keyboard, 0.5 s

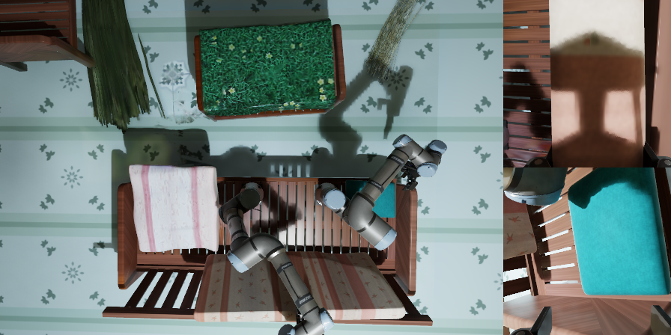R 765 1632 -128, -15 76 -63, 19 65 74, 87. L 172 1424 -745, 1 98 18, 1 18 -98, 69. Camera 1898, -4 100 -2, 100 4 0

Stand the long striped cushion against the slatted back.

L> f6 x39
